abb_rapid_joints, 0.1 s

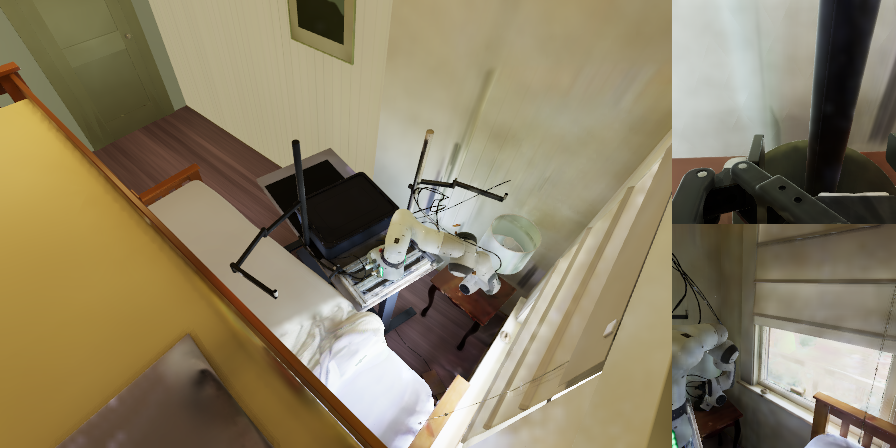R joints 39 92 23 -75 120 136 0, 233 653 -186, -11 93 -35, 99 12 -1, 88. Camera 712 -818 1741, -53 34 -78, 54 84 0
MoveAbsJ [39.1,91.8,22.8,-75.3,119.6,136.5,-0.1], vmax, fine, tool0;
g_MoveTo 87.7;

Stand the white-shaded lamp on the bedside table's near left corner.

MoveAbsJ [39.5,92.3,22.6,-74.7,119.7,136.4,0.1], vmax, fine, tool0;
